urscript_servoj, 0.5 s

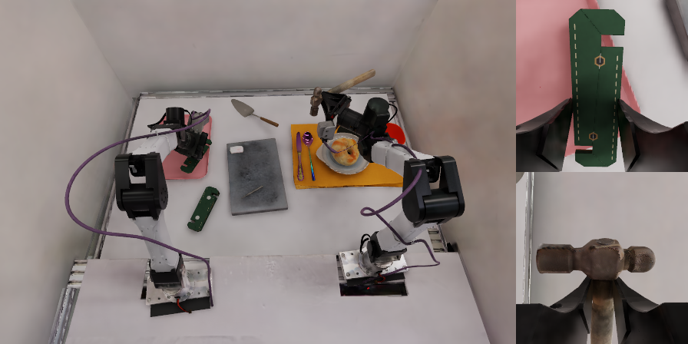R joints 0 93 50 38 -46 -89, 473 -206 275, 69 73 -6, 9 0 100, 20. L joints -6 117 83 -28 12 22, 457 245 63, 43 -25 -87, -49 -87 1, 48. Camera -148 63 954, 49 -4 -87, -11 -99 -2
servoj([-0.0060, 1.6257, 0.8808, 0.6656, -0.8101, -1.5615]) # right
rq_move(199) # right
servoj([-0.0970, 2.0358, 1.4430, -0.4881, 0.2134, 0.3764]) # left
rq_move(123) # left

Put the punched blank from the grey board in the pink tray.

rq_move(255) # right
servoj([-0.0253, 2.0577, 1.4736, -0.3630, 0.1024, 0.1646]) # left
rq_move(173) # left
